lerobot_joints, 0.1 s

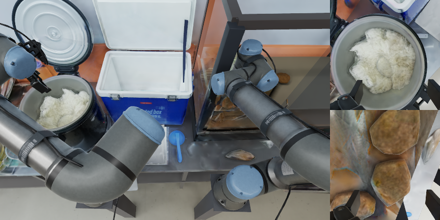R joints -73 -80 -122 -69 88 87, 412 -330 363, 1 -4 -100, -95 -33 1, 87. L joints -31 -62 -108 -92 77 107, 328 481 554, 26 0 -97, -74 -64 -20, 87. Camera -181 -18 1159, 54 2 -84, 2 -100 -1
{"right_j1.pos": -73.4, "right_j2.pos": -79.6, "right_j3.pos": -121.5, "right_j4.pos": -68.9, "right_j5.pos": 87.9, "right_j6.pos": 86.7, "right_grip.pos": 100, "left_j1.pos": -31.4, "left_j2.pos": -61.8, "left_j3.pos": -108.1, "left_j4.pos": -92.2, "left_j5.pos": 77.2, "left_j6.pos": 107.0, "left_grip.pos": 99}

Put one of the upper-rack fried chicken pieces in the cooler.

{"right_j1.pos": -73.3, "right_j2.pos": -81.6, "right_j3.pos": -124.9, "right_j4.pos": -63.7, "right_j5.pos": 87.9, "right_j6.pos": 86.2, "right_grip.pos": 99, "left_j1.pos": -31.4, "left_j2.pos": -61.8, "left_j3.pos": -108.1, "left_j4.pos": -92.2, "left_j5.pos": 77.2, "left_j6.pos": 107.0, "left_grip.pos": 100}
